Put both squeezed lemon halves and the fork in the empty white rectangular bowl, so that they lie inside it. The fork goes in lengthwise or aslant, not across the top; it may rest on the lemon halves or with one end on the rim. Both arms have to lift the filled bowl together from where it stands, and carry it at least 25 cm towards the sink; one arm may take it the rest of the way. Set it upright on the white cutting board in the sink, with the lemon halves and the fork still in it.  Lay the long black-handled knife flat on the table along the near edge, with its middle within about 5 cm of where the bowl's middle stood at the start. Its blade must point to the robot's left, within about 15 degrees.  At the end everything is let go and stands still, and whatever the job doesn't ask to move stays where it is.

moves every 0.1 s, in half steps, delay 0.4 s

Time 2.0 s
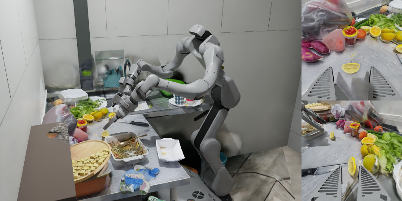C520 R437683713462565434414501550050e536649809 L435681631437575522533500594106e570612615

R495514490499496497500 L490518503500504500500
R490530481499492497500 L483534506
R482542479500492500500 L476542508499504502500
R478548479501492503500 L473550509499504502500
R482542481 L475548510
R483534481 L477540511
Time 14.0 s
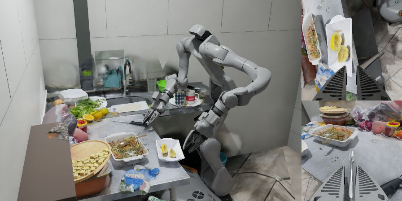C520 R491692654447559440426502567034e570659778 L546688569441580492580560507028e658595625

R498512499
R497510501
R500508500
R500504500
R500502500499500502466
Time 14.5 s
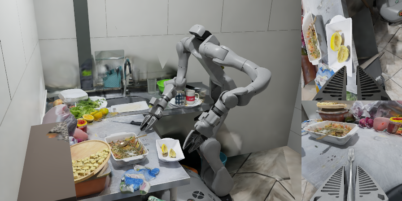C520 R487699651446559440426501567034e567659777 L546688569441580492580560507028e658595625

R500502500499500502466
R502504501500500500487
R502506501503500499494
R502506501503500499494
R499506504502500501494
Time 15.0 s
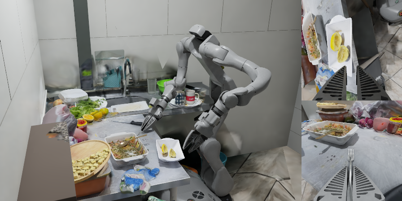C520 R487699651446558440426501568010e567659777 L546688569441580492580560507028e658595625

R501486504
R504466506
R508444503
R508434503
R508444501
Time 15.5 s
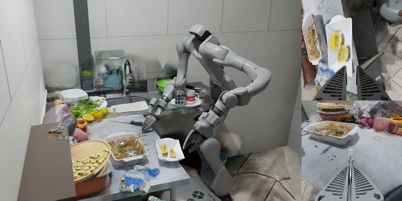C520 R488699651446559440426501567006e567659777 L546688569441580492580560507028e658595625

R504456499
R502476501
R498490499
R497496501
R497496501
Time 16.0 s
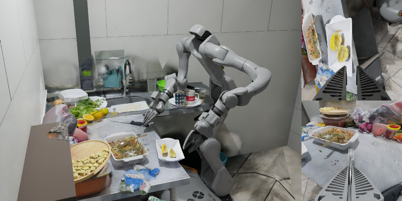C520 R490687652446559440426500567006e569658774 L546688569441580492580560507028e658595625

R497496501
R497496501
hold
hold
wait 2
R510488484496498499494
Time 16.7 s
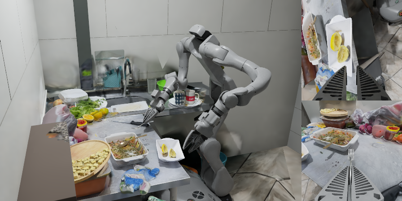C520 R490685652446559440426500567006e569658772 L546688569441580492580560507028e658595625

R520474469492494499494
R534458447488488498494
R543444428484486498494
R549442412481484499494
R555448403482482498494
R553458396485484499494
R552466391485484499494
R549478388487484500494
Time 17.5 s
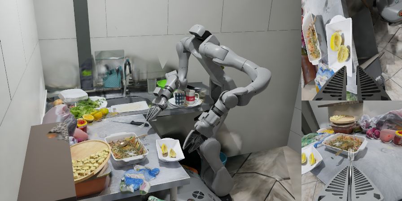C520 R497677641452554431421507561006e568657769 L546688569441580492580560507028e658595625

R545488389491486501494
R546490387491486501494
R546490387491486501494
R540506389490484503494
R537520388490482503494
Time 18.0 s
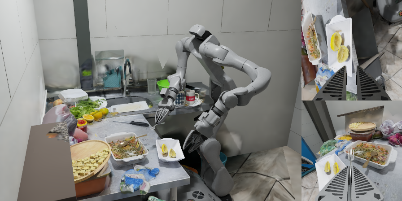C520 R511671615464547419413515548006e564655760 L546688569441580492580560507028e658595625

R522544404494484504494
R514554414494484506494
R505562451496490505494
R500564483
R502554494
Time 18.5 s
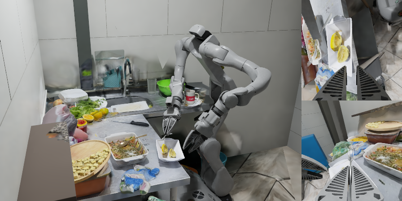C520 R522675588476541412408518534006e560648746 L546688569441580492580560507028e658595625

R503538497e489494494
R503514497e487498500
R489502500
R494498500499500502515
R496500499499500502515
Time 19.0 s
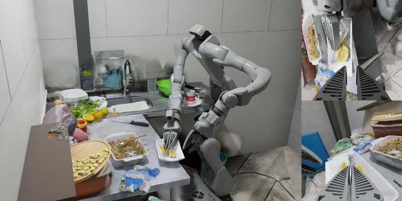C520 R524691579480539410406518528006e559643739 L546688569441580492580560507028e658595625

R498500499499500502512
hold
hold
hold
hold
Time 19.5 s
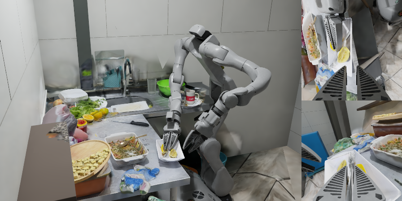C520 R523692579480539410406517528019e557643739 L546688569441580492580560507028e658595625

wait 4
R501476504
R501452509
R515444518504492506500
R524442528508486514500
R534468529513484528500
R541496528517482540500
R536504524519484547505e464496506
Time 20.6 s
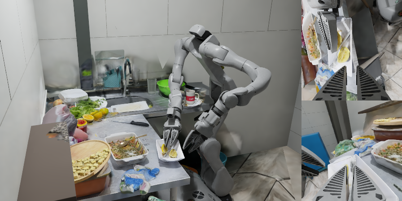C520 R525685580481538410405515527020e555644741 L546688569441580492580560507028e658595625

R529502521518488549505e471492498
R525498520516488549505
R529496519516488549500
R532506518512488543500
R536514517509486535500
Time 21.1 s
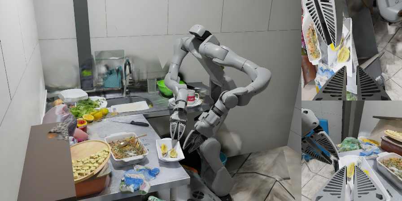C520 R535680586480544412403481513022e549646745 L546688569441580492580560507028e658595625

R532524518506486524500
R524526517503488516500
R509518510502494507500
R501504503
hold
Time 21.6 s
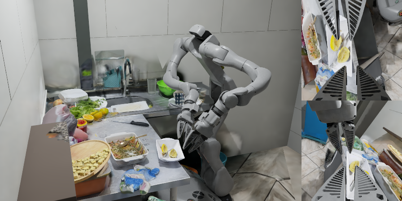C520 R545683591474544414416446498026e545645745 L546688569441580492580560507028e658595625

hold
hold
hold
R489514483 L490516498
R479526465 L477532498
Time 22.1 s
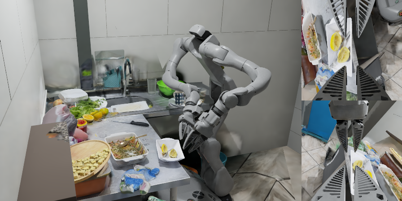C520 R547686593476544413419442494026e544645746 L546688569441580492580560507028e657595625

R473532464 L469532491
R472536473 L467528490
R476534485 L472524490
R482530491 L476520491
R492518497 L484508492
R500506500 L492498493
R504502499501500503474 L498496495498498499495
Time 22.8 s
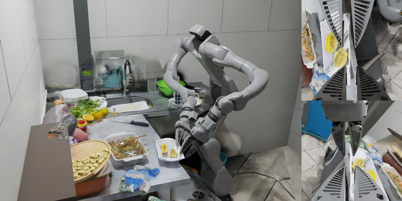C520 R541694587475544414418443494026e545643742 L542696569441581493580559507028e653597622

R504502499502500501474 L498498495498498499495
R502502501500500500494 L499498497500500500490
L501498498500500500490
L497498501500500500491
L497498501500500500493
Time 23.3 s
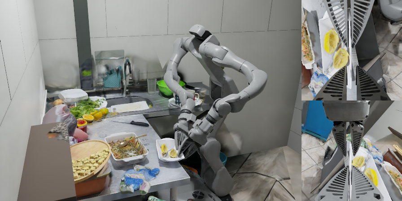C520 R539696586475544414419442494006e546643742 L539698568441580492580559507024e651597621

L500500500500500500495
L503502499500500500495
hold
hold
hold
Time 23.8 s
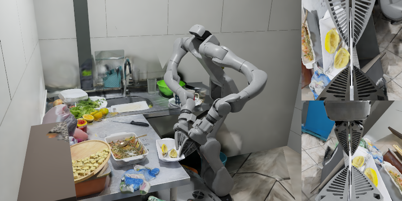C520 R539696586475544414419442494005e546643742 L539698568441580492580560507004e651597621

R501480504 L501482503500500500505
R502460507 L502460505
R498454506 L499454504
R495460507e494502504 L499460504
R496476505e501504503 L499476502
R497494501 L500494500
hold
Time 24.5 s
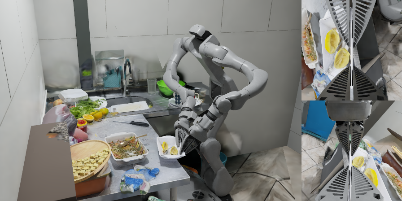C520 R540692587475544414419442494005e545643743 L539693569441581493580559507003e652596622

R496498501
R496496501
R496498501
R496498499
R496498499
R496498499
R496496499
R496498499
R496498501
R496498501
R493494519 L496494518
R493490538500504500496 L494490534498502499500
R492486557500506500496 L493486555498504499500
R494486568500506500496 L493486566500506500500
R492486580500508500496 L490486579500508500500
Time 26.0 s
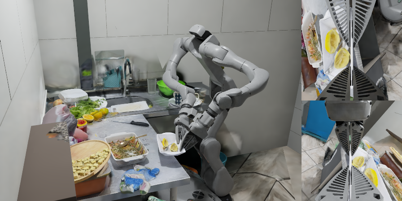C520 R540688589475544414419442494005e543644745 L539689571441580492580559507003e655596623

R489486588501510498496 L487486587500508500500
R482488591501510498496 L478486590500508500500
R475488591500510500496 L472486590500510500500
R466490588500510500496 L462490586500512500500
R460492586501512498496 L454492585500512500500
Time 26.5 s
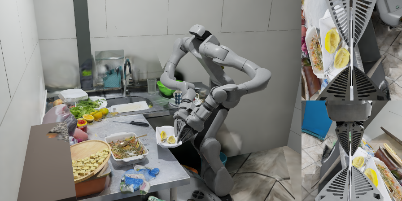C520 R538684604470544415419442498005e540649756 L536686586441580495580559503003e659596627

R449492581500514500496e507514569 L443492581498512499500
R443492579500514500496e505510568 L436492577498514499500
R437494573498514499496 L426492573500516500500
R430494568497514501496 L420492569499516502500
R426496569499514502496 L418492568497516501500
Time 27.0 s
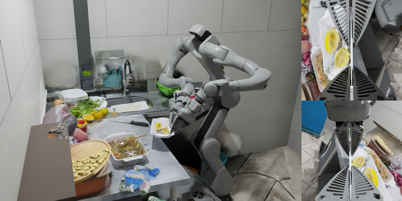C520 R529682628462545419419442507005e539654774 L526683611441580501580559495003e656597625

R428496569500516500496 L418490568497516501500
R431494573498518499496 L418490572497518501500
R434496576497518501496 L421492576497518501500
R440496578499518502496 L425490577497520501531
R443494579499518502496 L429490578497520501531e388454474
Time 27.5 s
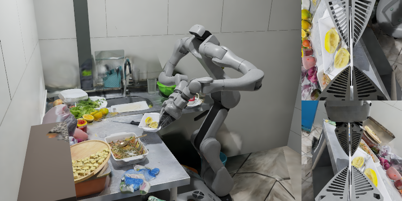C520 R515681645453545424420442515005e539654788 L509684627441581508579559486003e642594616

R450498584500518500496 L433484578495520502519e423544478
R445492586497520501496 L415460586495522507500e435616487
R438488594498524506496 L410440595495524507500e430630494
R436486600499526508495 L413428611497528508500e418614498
R435488602500526506495 L427414606499528508500e419572500
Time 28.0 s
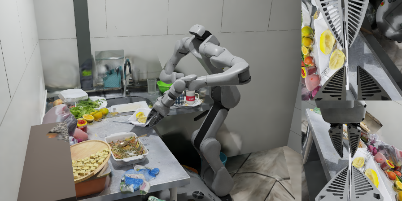C520 R501682664443546432422443526005e542653801 L496687647445582518578558476033e617585608

R445492597499524504495 L450412586501524509500
R467502590498520499496e554486550 L475432563501522504500
R470504589501520498496e558486545 L483438560501526504500
R476508589501518498496 L485466535499536504500e458472491
R475508591501518498496 L488494517499546502500e455464490
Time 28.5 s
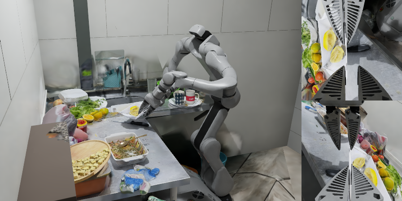C520 R487681687430544444430441541005e550651815 L483678667448581526572558462035e604604606

R475508591501520498496e555480537 L483502494492548504500
R480510591501520498496e563482531 L485504499489548502500
R491518590501520496496 L487508506483548500507
R491518590501518498496 L486506510477546500507e404474512
R490520592501518498496 L485504512477546500511e402460518
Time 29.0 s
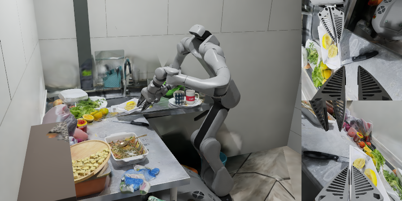C520 R477682710421544458439441553004e561646826 L481672676458581540557558442035e592602606

R494524593503520497496e567478516 L478494503474544501508
R495526594505520498496e574484506 L481500506474544501509
R500530594504520495496 L485504512476544502506
R498528593504520495496 L487506512474544501507e418448538
R495524594503520497496 L489508513473544503505e424440540
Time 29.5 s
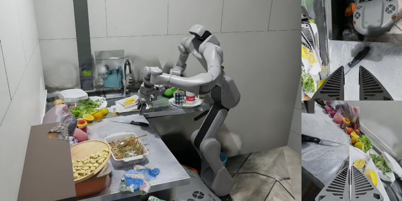C520 R471685734415545473449440562005e573640833 L480678677478590538529544415045e571599609

R494522587503518499496e554484498 L479494510473544509500
R494520581503516499496e555488490 L487500512473544509500
R498520570501514496496 L493506514478538507500
R496514558501512498496 L495506513481532506500e466466528
R496510541500510500496 L499504508485524505500e476460519
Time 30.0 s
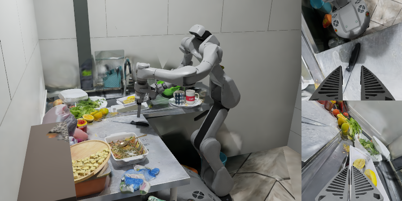C520 R469691759413548491459438567005e587636835 L478683679489597522493521403053e551590619

R495508530500508500496 L492490505489516507500
R494500517 L497494503495508502500
R496494505e511502493 L499498502
R497494501e509502493
R496494501
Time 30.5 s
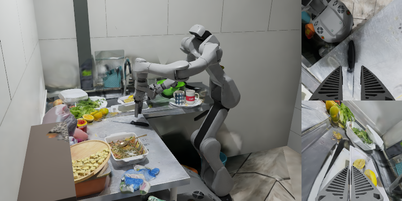C520 R468696774413550501465438570005e595634834 L477685681488599507466502406053e542584626

R496492501
R494492500
R494494500
R496496501
R497496501
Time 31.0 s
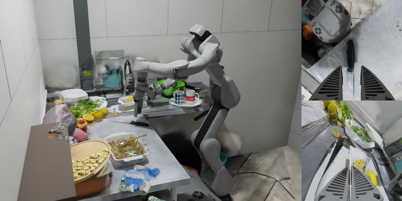C520 R468696775414550502466438570005e596634833 L477685681488599507465502406053e541583627

hold
hold
hold
R503520499 L499520502
R503538499 L499542504499502502500
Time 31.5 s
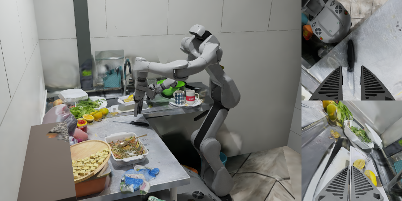C520 R467695775413549502466438570005e596634833 L477685681488599507464502407053e541584627

R503548499 L506564506
R498542499 L508574507e494522511
R501536498 L510564508e492504510
R501528498 L497534501500500500500
R500514500e509506488 L496520499
R503510499e510504491 L504518501
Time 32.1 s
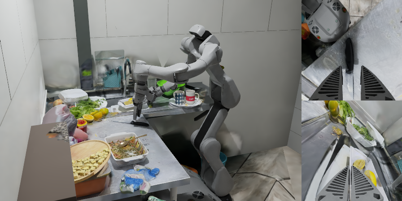C520 R467703775413550502466438570005e596635832 L477696682487599506463501407054e541589628

R504508499 L506516502e494482504
R504508499 L506516502e492474504
R504508499 L488496498
R500500500500500500496 L500500500
L500500500
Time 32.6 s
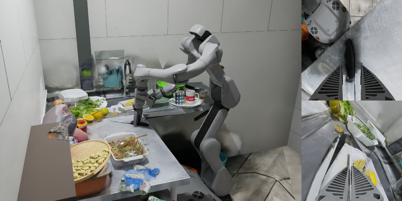C520 R467706775413548502467437571005e597636830 L477701682488599506462501407054e540590629

hold
hold
hold
hold
R502504501 L502504501
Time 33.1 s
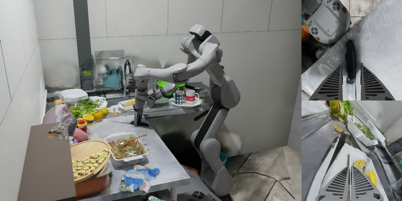C520 R467706775413549502467437571005e597636830 L476701682487599506463501407054e540589629

R504508499501498498496 L502508501
R504508499 L502506501
R504506499 L503504503e495488502
R504506499499500497522 L502502501500500500460e495486502
R504506499499500497522 L494496498499500502460
R502504501501500498516 L498500499497500501466
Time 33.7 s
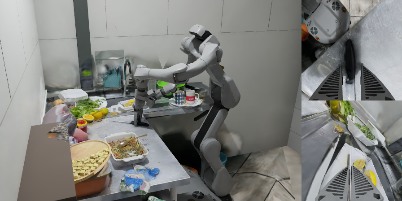C520 R467706775413548502467437570005e597636831 L476702682487599506463501407054e540589629

L500500500500500500476
L501500503500500500476
L499500497500500500476
hold
R512482490 L501484498
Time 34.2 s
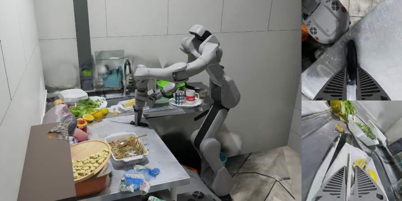C520 R467707775413549502466437570025e597636831 L476702682487599506462501407025e539588629

R525466479 L501468498
R541450475500500500506 L501454498
R549438475500500500506 L499446497e496444499
R557436483500500500516e548474496 L497454497e495442502
R560436492500500500514e556464497 L485454499
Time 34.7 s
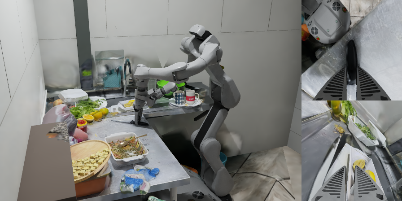C520 R468704774413550502466438570025e598635831 L476700682487599506463501407025e539586629

R555458496499502497513 L491476501
R540472500501502498508 L496492501
R520484503
R508496503 Le497486503
Le497488503
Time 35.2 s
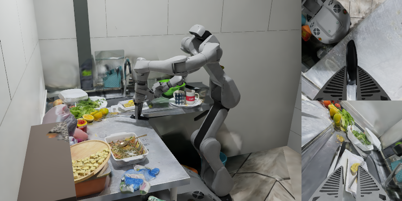C520 R482688769413549501466438571046e606630831 L476690682487599506462501407025e539576629

L493494502
hold
L504504499
L504504499
hold
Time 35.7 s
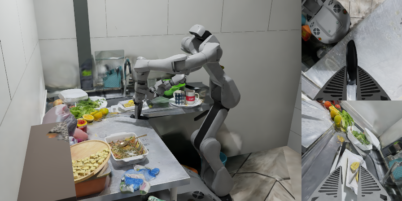C520 R484686769413549502466438571049e609628831 L476689682487599506462501407025e539575629

hold
hold
hold
L502494490500490500490
L503488480502480501490
